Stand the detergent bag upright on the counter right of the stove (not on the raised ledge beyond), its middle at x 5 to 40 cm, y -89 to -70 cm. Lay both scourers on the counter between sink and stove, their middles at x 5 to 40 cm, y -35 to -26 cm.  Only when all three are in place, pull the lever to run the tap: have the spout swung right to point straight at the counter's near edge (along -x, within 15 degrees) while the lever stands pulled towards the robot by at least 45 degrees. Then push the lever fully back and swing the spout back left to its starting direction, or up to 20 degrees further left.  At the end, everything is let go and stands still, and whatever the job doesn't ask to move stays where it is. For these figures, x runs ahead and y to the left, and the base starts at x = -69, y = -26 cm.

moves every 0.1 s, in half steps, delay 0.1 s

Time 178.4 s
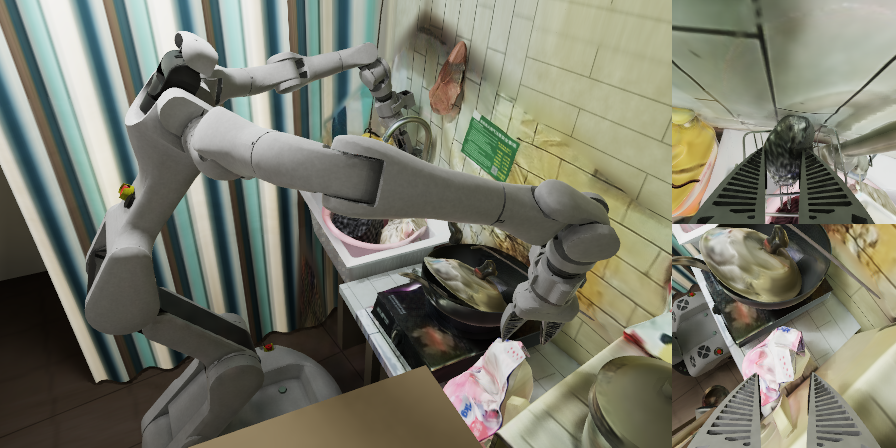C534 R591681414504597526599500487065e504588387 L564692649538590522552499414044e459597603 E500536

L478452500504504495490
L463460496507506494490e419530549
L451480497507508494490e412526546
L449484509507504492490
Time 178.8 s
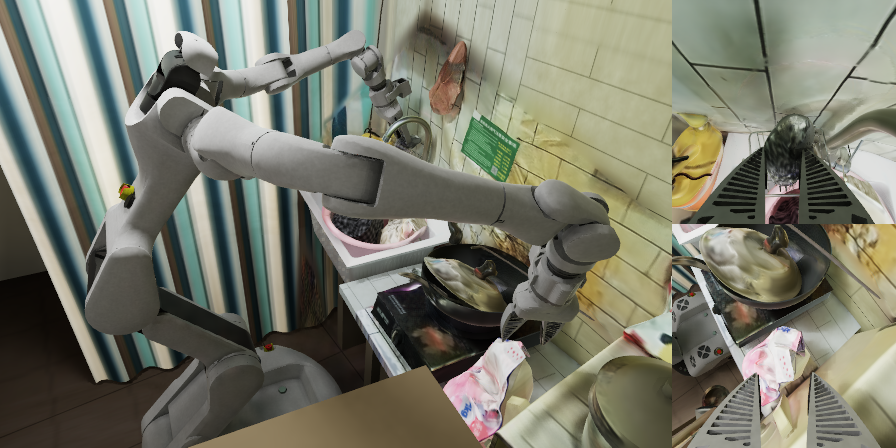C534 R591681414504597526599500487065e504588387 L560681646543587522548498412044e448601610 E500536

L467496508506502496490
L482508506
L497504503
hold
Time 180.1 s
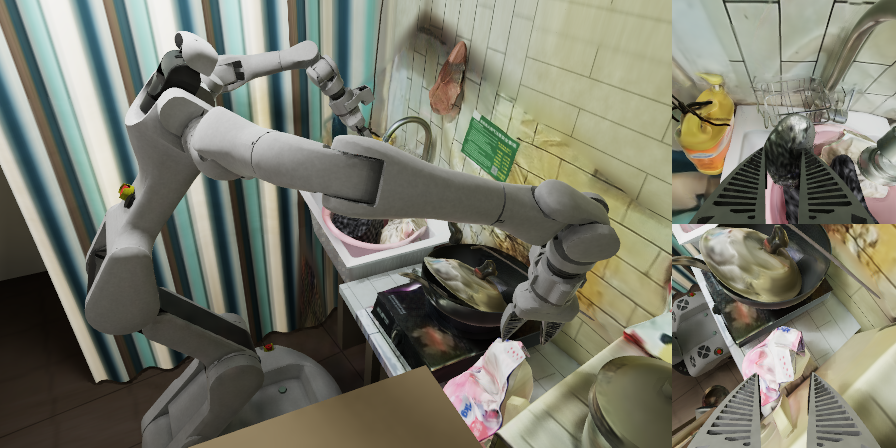C534 R591681414504597526599500487065e504588387 L530686637549584521540499408043e410601618 E500536

L420558432501508503490
L431552426501508503490
L435578395497510507490
L438590371496512509490e473546493
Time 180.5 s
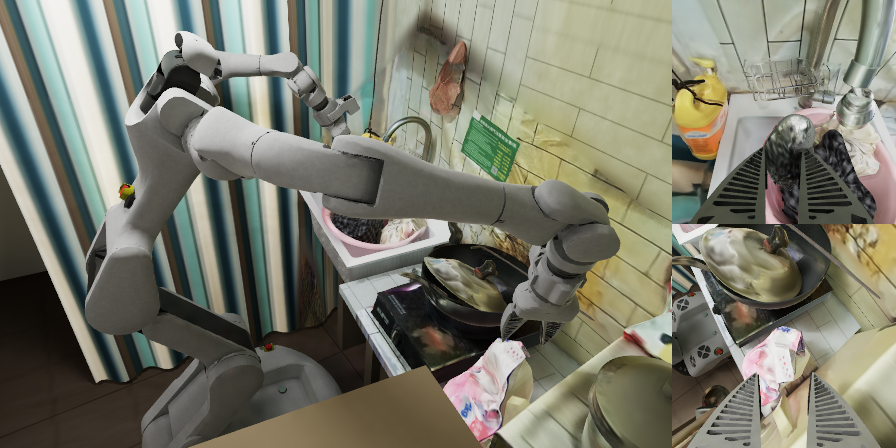C534 R591681414504597526599500487065e504588387 L520690623553582520535501406043e397600615 E500536

L458582364495510511490e496580500
L486560371495508507490
L532510379497508497490
L544504386497504497490
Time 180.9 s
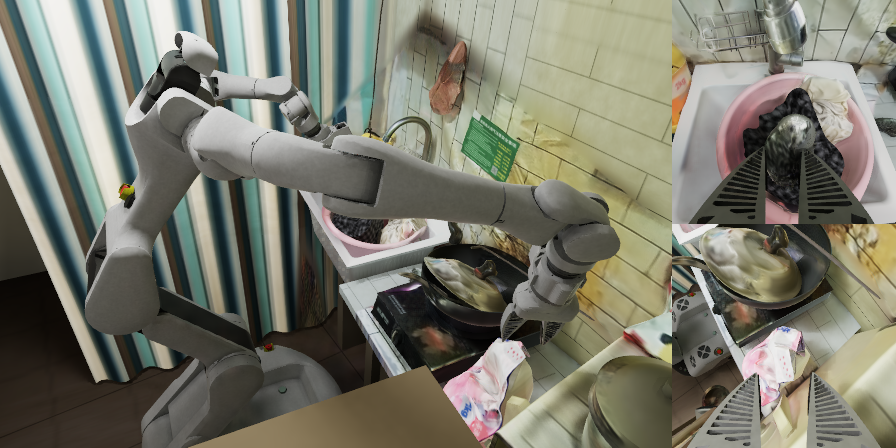C534 R591681414504597526599500487065e504588387 L514704601549586517530502405043e398609615 E500536

L550494404498504495490
L554470448503500493490e576434520
L555464460502500490490e574436515
L556460463506500490490e582430512
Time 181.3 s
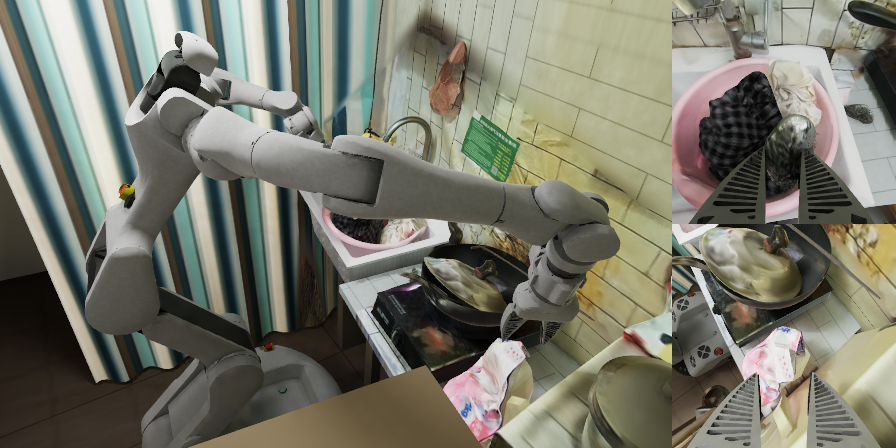C534 R591681414504597526599500487065e504588387 L516710581547588512527499404043e413609617 E500536

L565464436506500490490e630402499
L575468407506502490490e683380476
L580472388508504490490e717368444
L579480386510504491490e734366410
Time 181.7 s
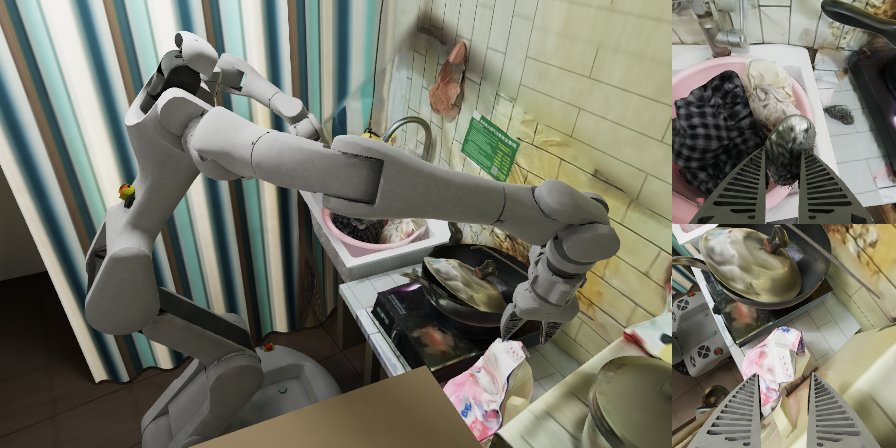C534 R591681414504597526599500487065e504588387 L522712565548588508526495403042e433599614 E500536

L577494397514504493490e723386384
L577502408515504491490e688424369
L563526405509504493490e638484379
L538554403
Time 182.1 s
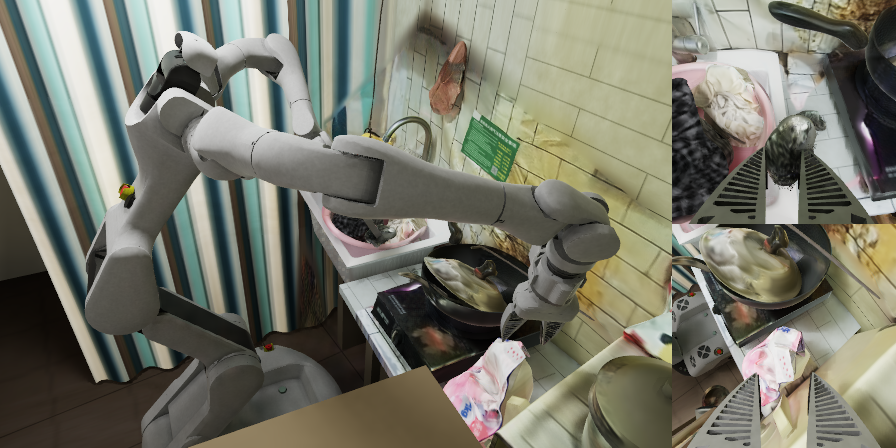C534 R591681414504597526599500487065e504588387 L532714548550586512525500403042e463589599 E500536

L515578422
L508588434498502504490
L506592455e541552432
L503594471e533548436
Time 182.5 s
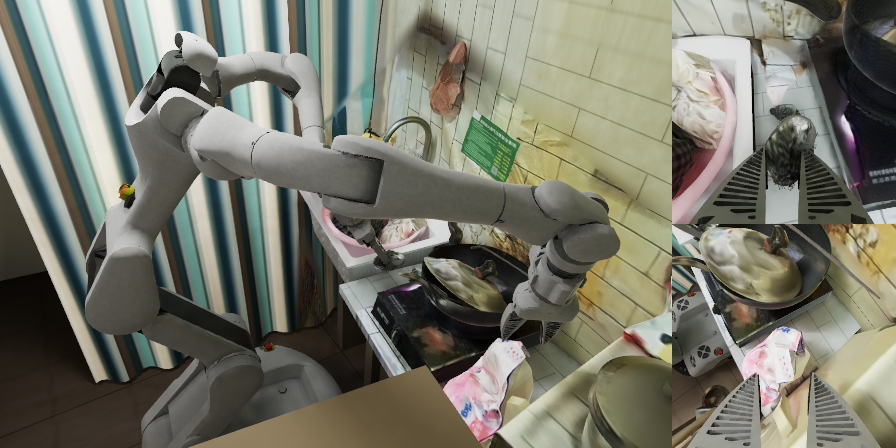C534 R591681414504597526599500487065e504588387 L537732533549586512524500403042e477599583 E500536

L504580484
L499574491
L498560495
L497548497e510518465
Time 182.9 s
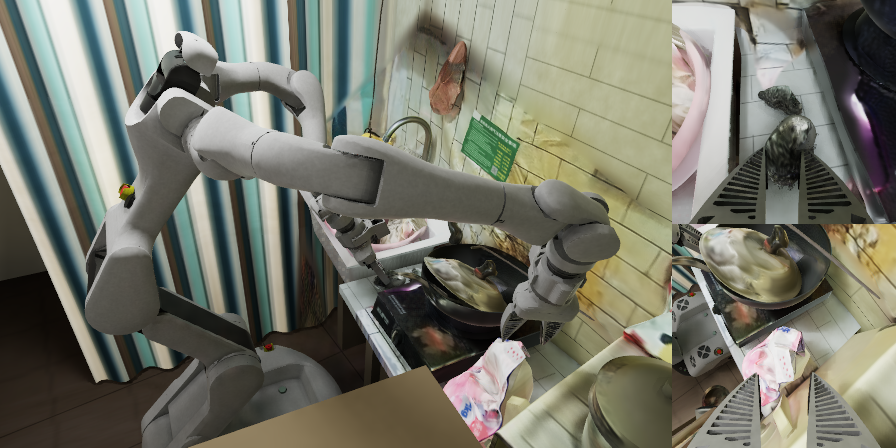C534 R591681414504597526599500487065e504588387 L538745531549586512524500403042e480607575 E500536

L499534497e513504464
L508518497
L505508498
L499504502
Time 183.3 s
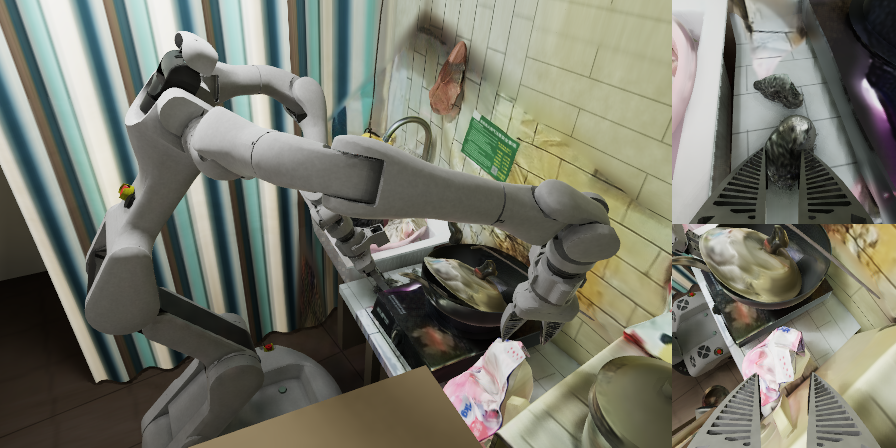C534 R591681414504597526599500487065e504588387 L538751531549586512523500403042e481610570 E500536

hold
hold
L499502502501500503506
hold
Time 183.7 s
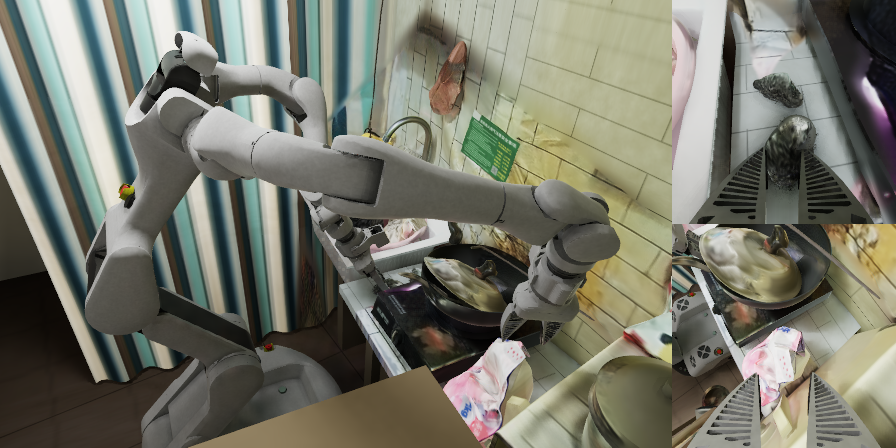C534 R591681414504597526599500487065e504588387 L537751531549586512524500403042e481610570 E500536

hold
hold
hold
L500482500500500500521
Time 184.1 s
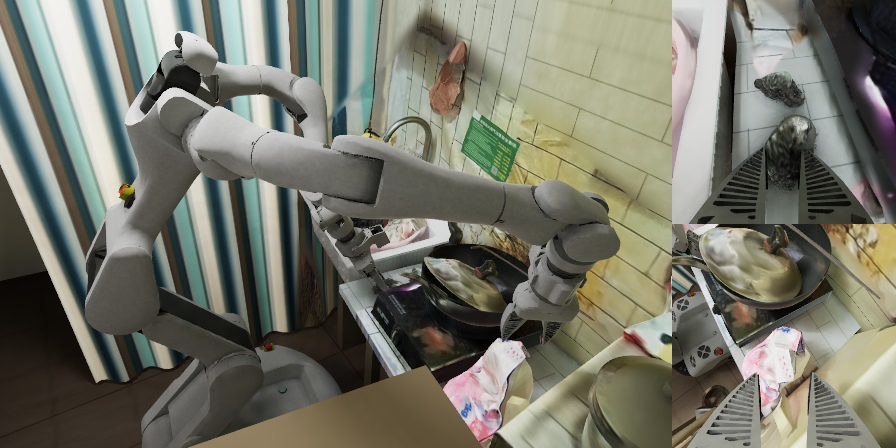C534 R591681414504597526599500487065e504588387 L537752531549587512523500403042e481609570 E500536

L498464504500500500521
L497434507501496498512
L499414513502494496500e504426506
L501414513502494494500e506426496
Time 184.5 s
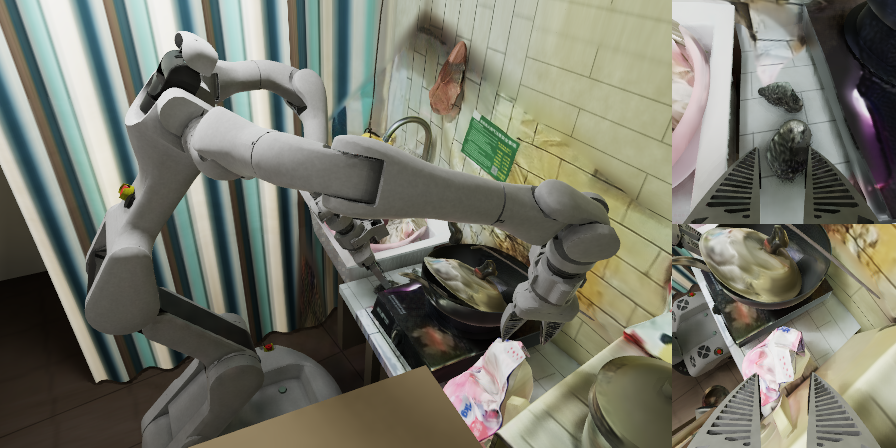C534 R591681414504597526599500487065e504588387 L536740532549586513525500403061e482602572 E500536

L505418513504492491500
L501454509502494494500
L502486501
hold
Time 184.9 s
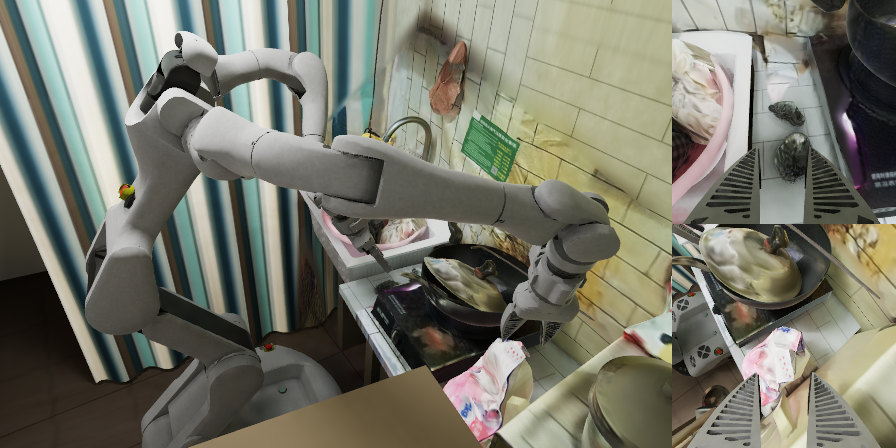C534 R591681414504597526599500487065e504588387 L537730533551584516528501404061e482593572 E500536

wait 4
L504478517502496496500
L508456529502492494500
L513436542501488492500
L517422553502486490500e490432503
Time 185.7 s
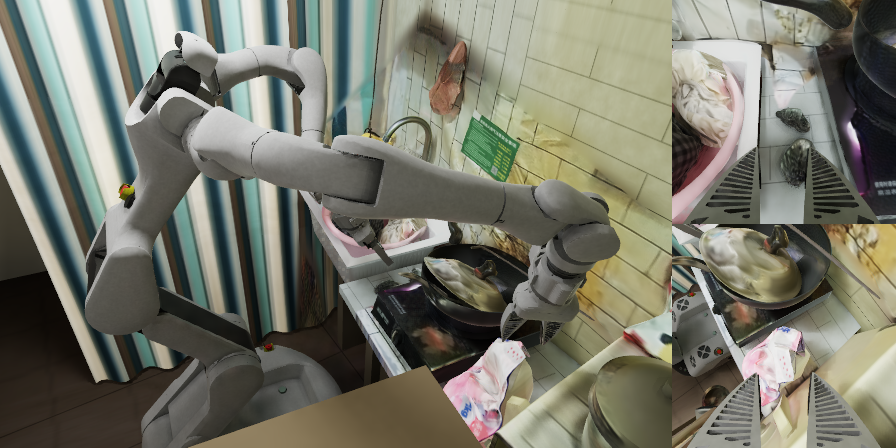C534 R591681414504597526599500487065e504588387 L538723538553582520534501406061e481588573 E500536

L523422566505484489496e491426496
L534420570506484485500
L534434581506482485489
L531444593507480488492
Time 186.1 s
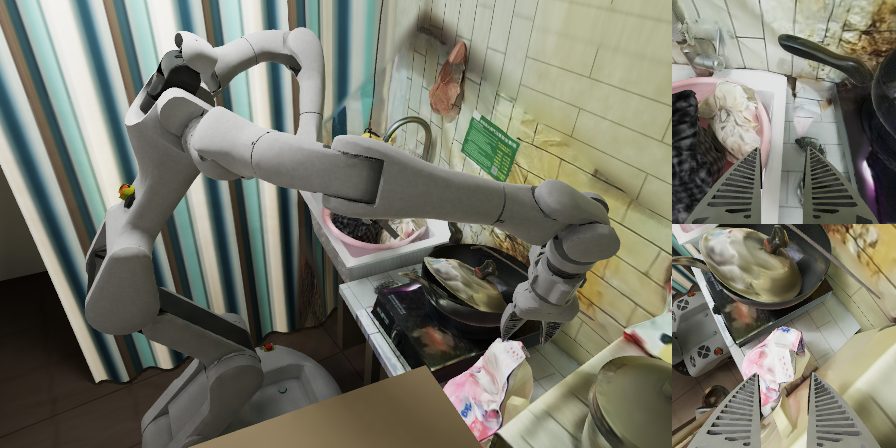C534 R591681414504597526599500487065e504588387 L542710551556578528544501410054e479578574 E500536

L535448594507478488488e491460496
L536450597507478488492e492460488
L546452588508482486490
L546462588508482486493
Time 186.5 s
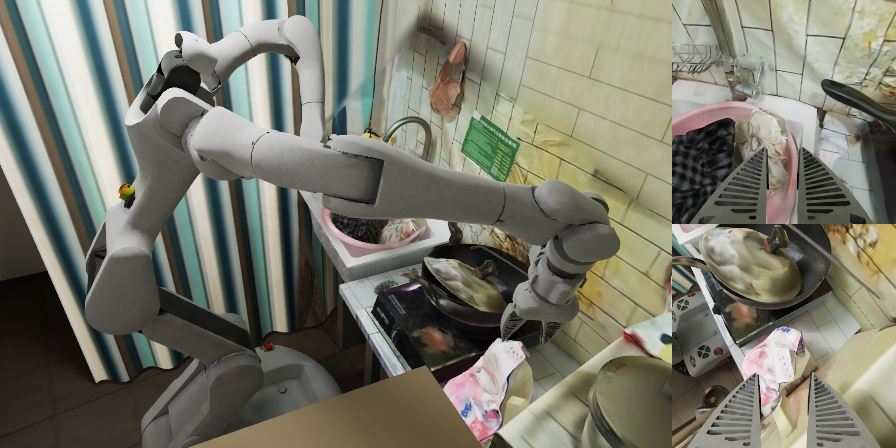C534 R591681414504597526599500487065e504588387 L549701570557572540557501418038e477572575 E500536

L549482585511484485494
L555496583512488486500e519522469
L562512571512492486500e527538459
L572514562513494484500
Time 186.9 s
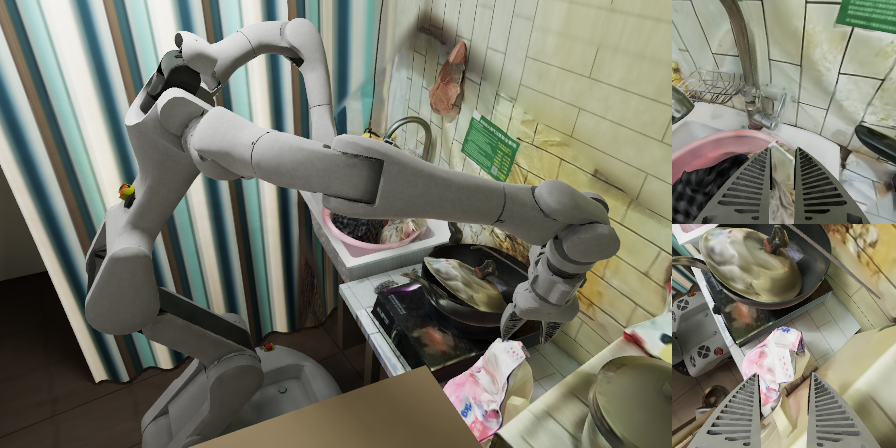C534 R591681414504597526599500487065e504588387 L561697590560560553566500425030e479577572 E500536

L566524560513494484500
L564526561514494486500
L552524547511496489500
L541522536508498490500
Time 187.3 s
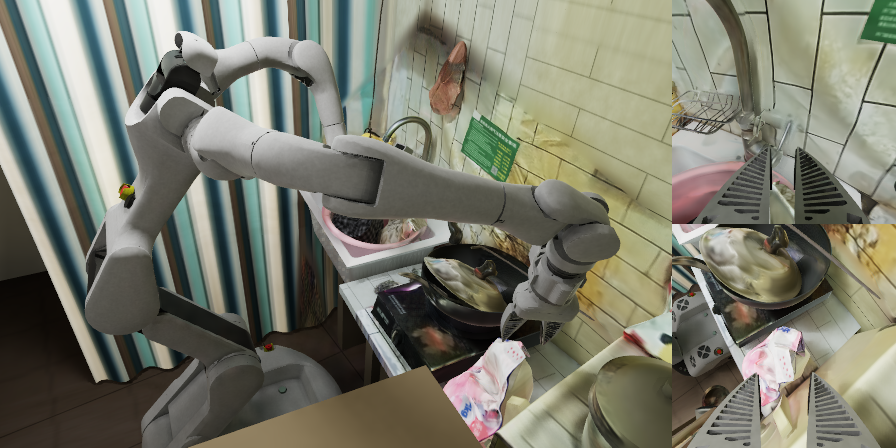C534 R591681414504597526599500487065e504588387 L573700601562550561570500428030e483587567 E500536

L521516517506500496500e507532483
L506510500e503510486
L502504494
hold
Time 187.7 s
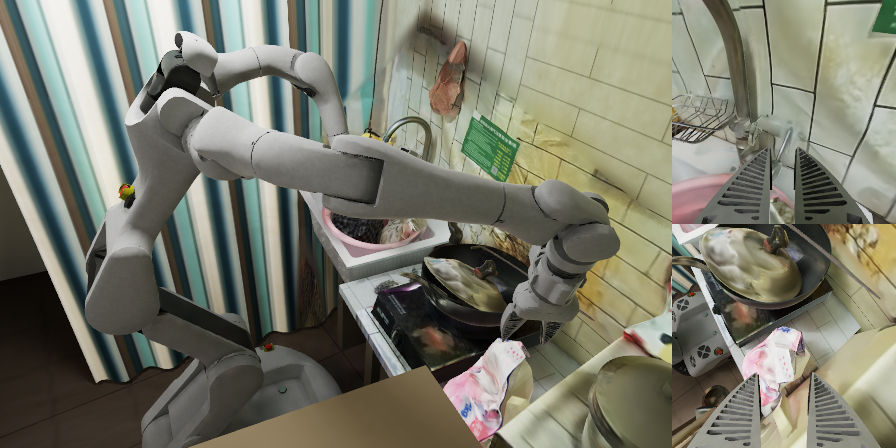C534 R591681414504597526599500487065e504588387 L577702605563546562570500429030e484594565 E500536

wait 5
L511508511
L521518522
L526530530
L529534534497500503500
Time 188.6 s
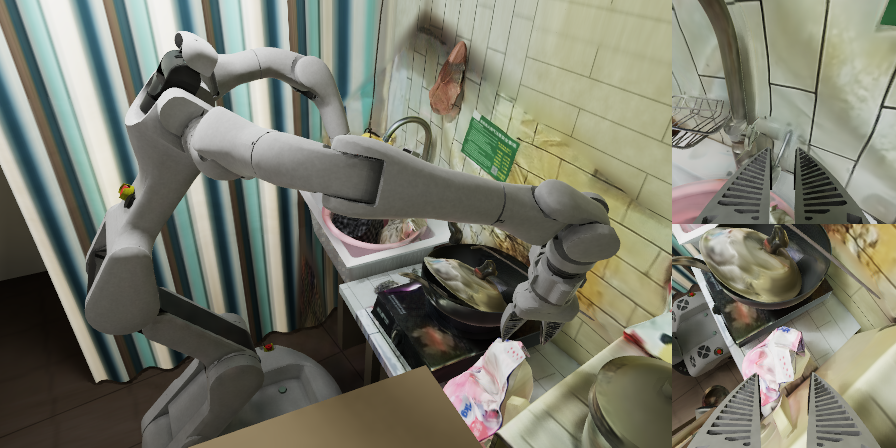C534 R591681414504597526599500487065e504588387 L582705608564545562570500428030e484597565 E500536

L526532530497500503494
L521526528499500502494
L512520518500500500486
L508514512500500500489
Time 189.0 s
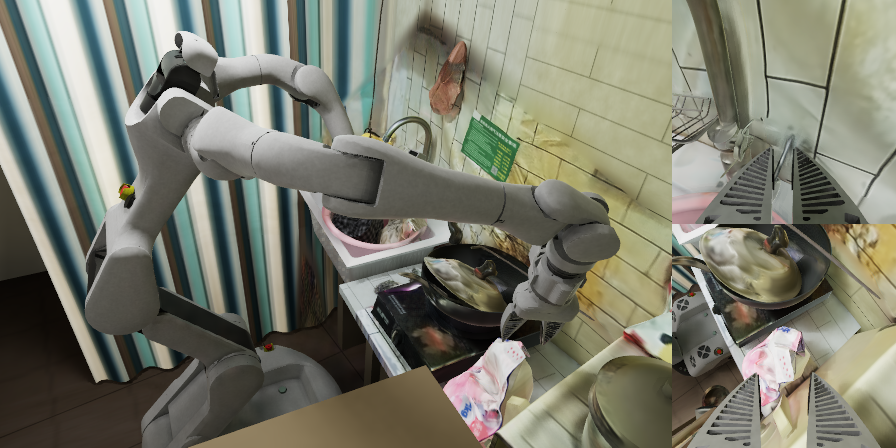C534 R591681414504597526599500487065e504588387 L586709614564546562570500428020e484602566 E500536

L501508507499500502494
L493504508
L482498508
L474494506
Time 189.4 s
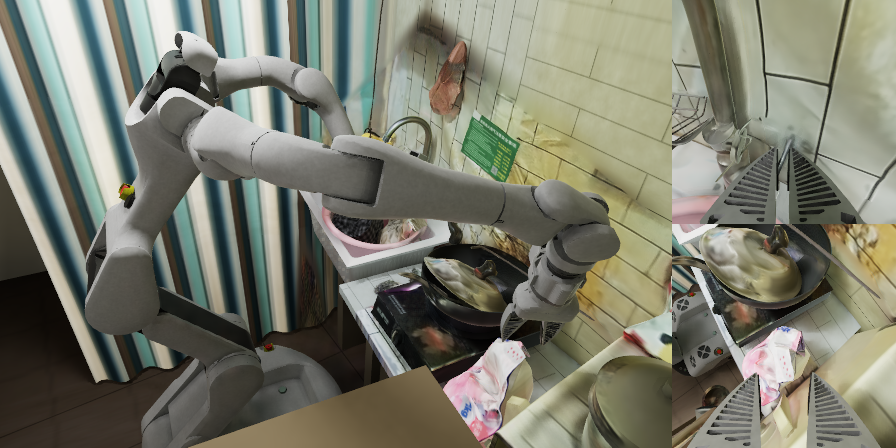C534 R591681413504597526599500487065e504588387 L587710614564547561569500428012e483603566 E500536

L466494504
L462494502
L461496501e494488519
L461500501
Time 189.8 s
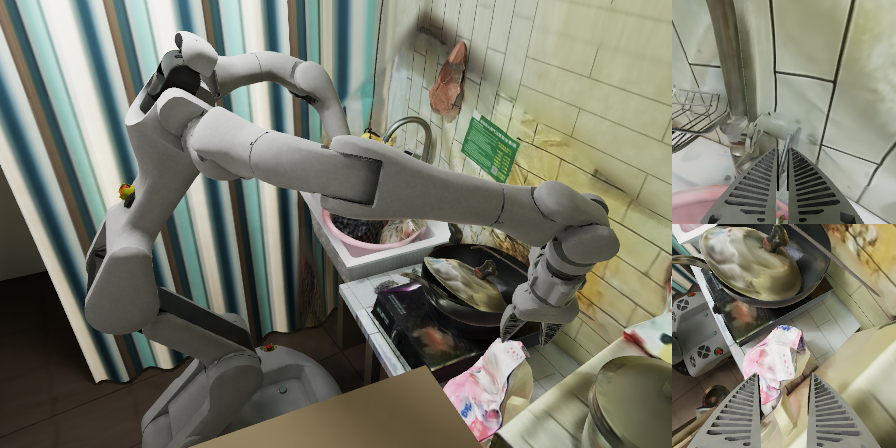C534 R591681413504597526599500487065e503588387 L581709613564547561569500427011e483600568 E500536

L461510501
L461514501
L463518500
L467520502
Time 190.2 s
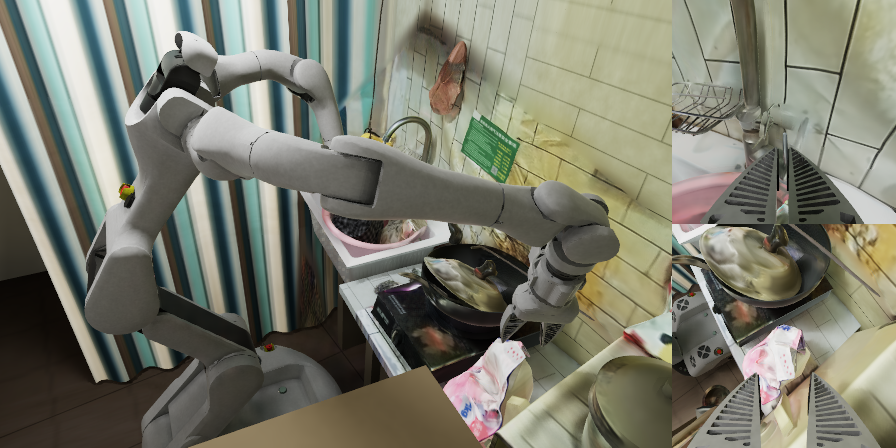C534 R591681413504597526599500487065e503588387 L575710612565546560568499427011e483599570 E500536

L477516504
L487510506
L491504507
L491504507
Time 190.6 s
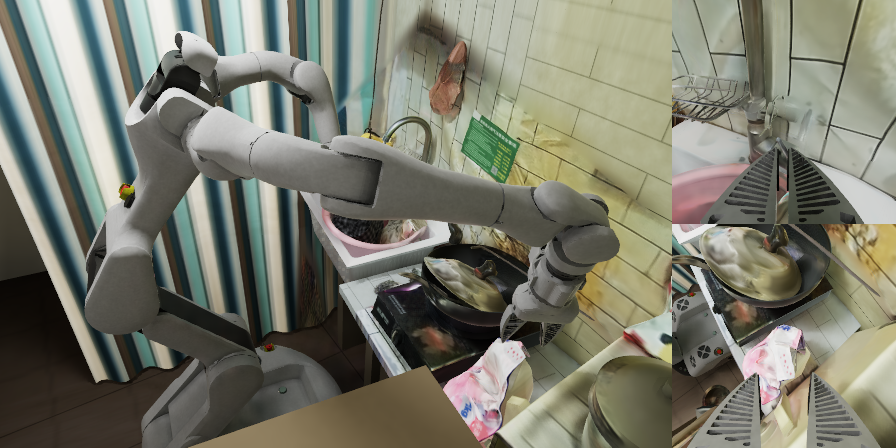C534 R591681413504597526599500487065e503588387 L572712611565547560568499427011e483600570 E500536

L493504508
L493502508
L493502506
L493502506
L493502506
L495502507
L495502507
L495500507
L495502507
L495502507
L495500507
L495500507
L495502507
L496502505
L496500505
L502498501500498500504
L507494494
L514490491500498500505
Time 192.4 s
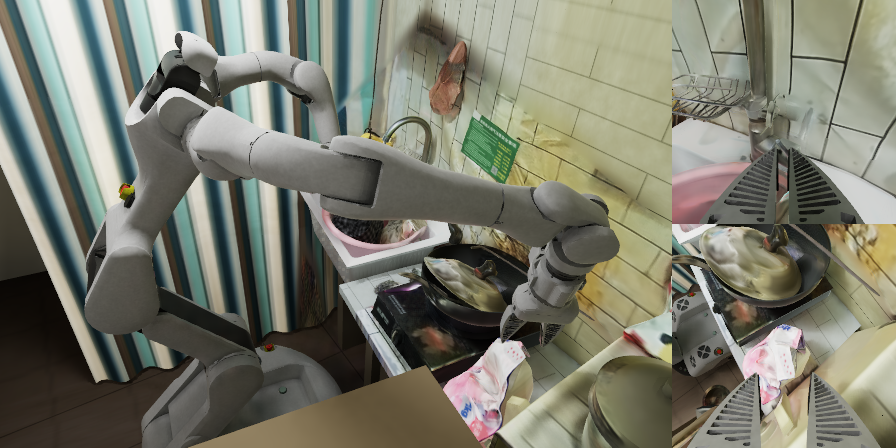C534 R591681413504597526599500487065e503588387 L572712611564547561569500428014e483600570 E500536

L524486488
L533482492
L536482495
L540484497
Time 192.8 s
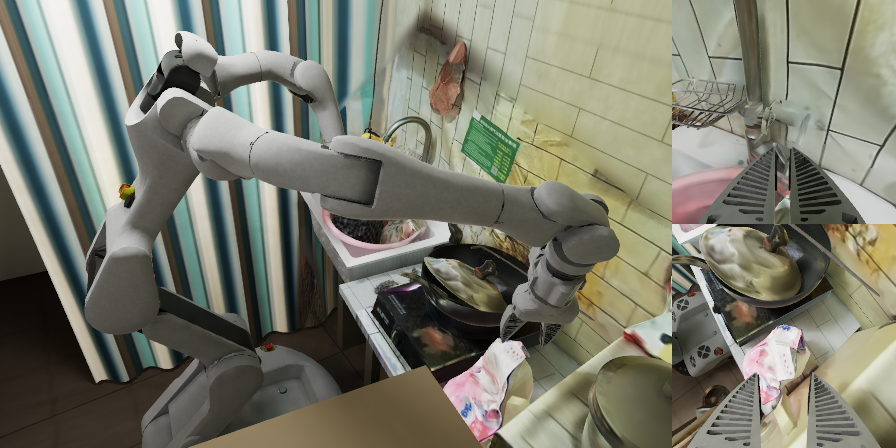C534 R591681413504597526599500487065e503588387 L575710611562547562570500429016e483600569 E500536

L543488496
L543494496
L541500495
L538506492
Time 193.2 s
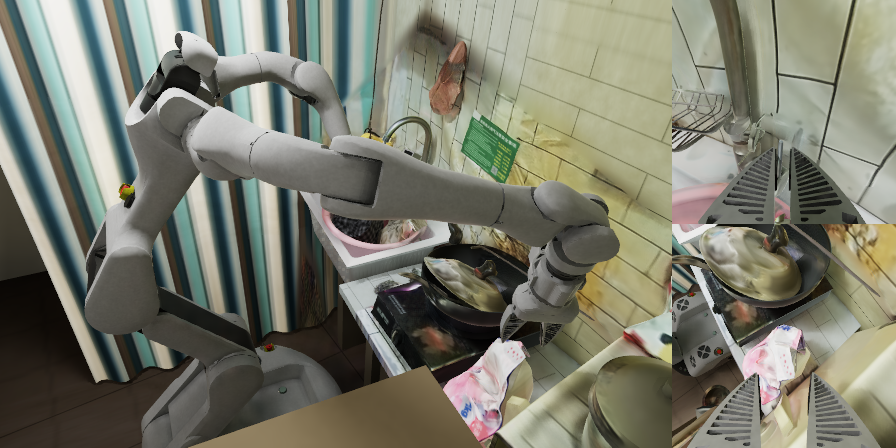C534 R591681413504597526599500487065e503588387 L583709613563547563571500429017e484601567 E500536

L534508490
L529510488
L526510484
L522508483
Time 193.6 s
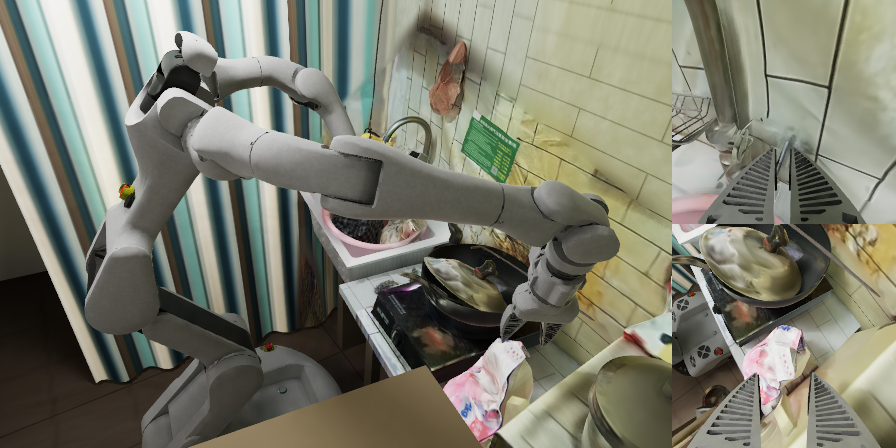C534 R591681413504597526599500487065e504588387 L587710614562546563571500429017e484604565 E500536

L518508483
L508504486500504500509
L498502488500504500509
L486492486500504500511
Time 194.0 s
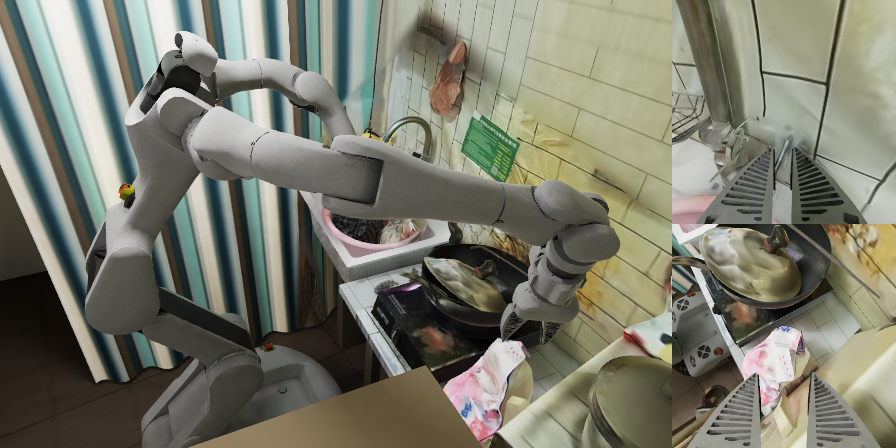C534 R591681413504597526599500487065e504588387 L587712613562547562570501429025e484604565 E500536

L480480485498502499508
L472470473
L468462463
L472464458
